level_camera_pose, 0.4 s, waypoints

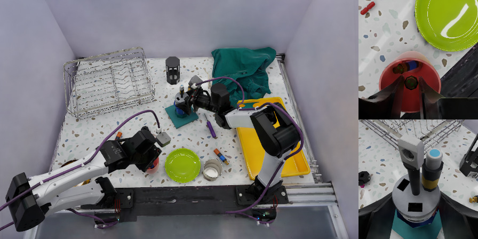R 4 831 567, -86 17 48, 48 0 88, 60. L -120 869 298, 37 86 34, 67 0 -74, 19. Camera 961, 0 87 49, 100 0 0
R501708392414517548548500588060 L470717325537586534567500426019

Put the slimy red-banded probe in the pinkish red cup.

R501708392414518548548500588019 L470717325539586534567500425000
